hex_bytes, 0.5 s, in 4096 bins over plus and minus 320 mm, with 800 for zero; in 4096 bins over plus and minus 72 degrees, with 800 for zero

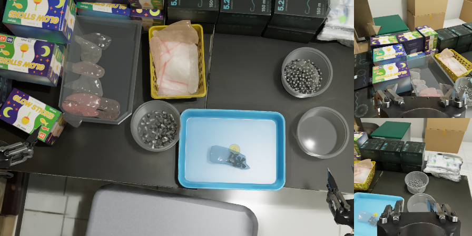R 317 1015 85, -9 63 77, 99 1 11, 46. L -303 999 190, 34 60 72, 90 1 -43, 88. Camera 1268, 0 98 18, 100 0 0

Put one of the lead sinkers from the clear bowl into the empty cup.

7CC4FD9C58B86C673ED99800800800800800800000
